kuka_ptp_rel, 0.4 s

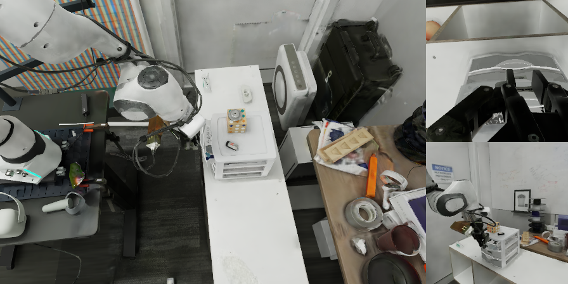R joints 23 15 -22 -137 12 165 -7, 564 -4 443, 24 -1 -97, 4 100 0, 27. Camera 593 -421 1263, 3 45 -89, 100 -6 0

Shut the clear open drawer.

PTP_REL {A1 -0.57, A2 1.20, A3 0.48, A4 1.94, A5 0.39, A6 -0.79, A7 -0.24}
GRIP(27.5)
